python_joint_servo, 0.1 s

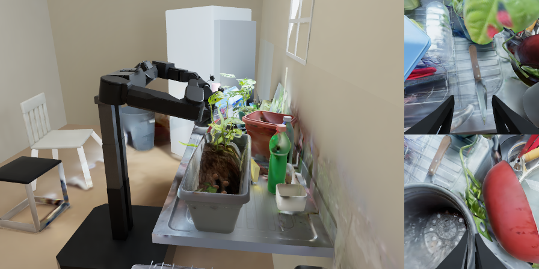R joints -77 -3 81 -96 -80 -64 68, 416 167 150, 26 38 -89, 54 -82 -19, 7. L joints 41 -88 -45 124 88 31 -45, 389 401 171, 66 -5 -75, -7 -100 1, 48. Camera 545 -1481 608, -10 93 -34, 99 11 0
right.servo_j([-1.346, -0.047, 1.405, -1.674, -1.399, -1.114, 1.189])
right.gripper.move(0.007)
left.servo_j([0.712, -1.529, -0.791, 2.157, 1.535, 0.537, -0.786])
left.gripper.move(0.048)

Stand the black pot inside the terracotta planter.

right.servo_j([-1.480, 0.012, 1.367, -1.798, -1.406, -1.287, 1.271])
right.gripper.move(0.000)
